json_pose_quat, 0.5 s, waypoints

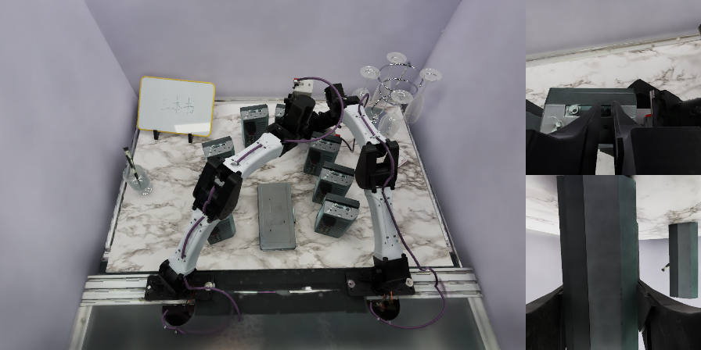R 547 -73 92, 13 69 -71, -98 21 2, 59. L 548 -70 189, 95 -14 -27, -15 -99 -2, 13. Camera -146 61 940, 50 -1 -87, -2 -100 1
{"right": {"position": [0.547, -0.073, 0.092], "rotation": [0.289, -0.580, 0.721, 0.244], "gripper": 0.059}, "left": {"position": [0.548, -0.070, 0.189], "rotation": [0.038, 0.793, -0.067, 0.604], "gripper": 0.013}}

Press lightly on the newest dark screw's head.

{"right": {"rotation": [0.286, -0.581, 0.723, 0.241], "gripper": 0.048}, "left": {"position": [0.549, -0.070, 0.193], "rotation": [0.039, 0.791, -0.064, 0.607], "gripper": 0.012}}
